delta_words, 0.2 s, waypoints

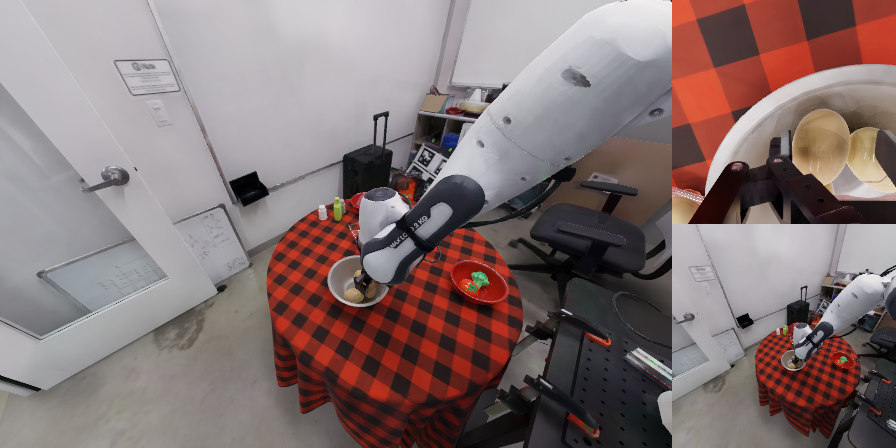R 83 585 404, 0 100 0, -74 0 -67, 61. Camera 643, -3 63 78, 100 5 0

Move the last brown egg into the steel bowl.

R right 2 tipaway 0 open 1
